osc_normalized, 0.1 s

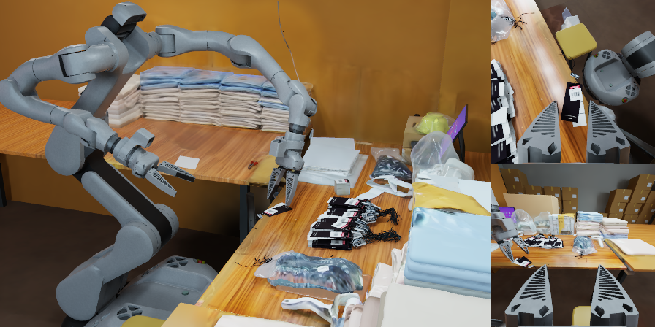R 326 -266 184, 91 -1 -41, 0 -100 3, 119. L 542 48 43, -14 -29 -95, -90 44 0, 75. Camera 1060 -1733 850, -32 88 -34, 94 34 0

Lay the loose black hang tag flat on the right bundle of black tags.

[0.000, 0.000, 0.000, 0.000, 0.000, 0.000, -0.98, -0.003, -0.002, -0.013, 0.000, 0.000, 0.000, -0.25]
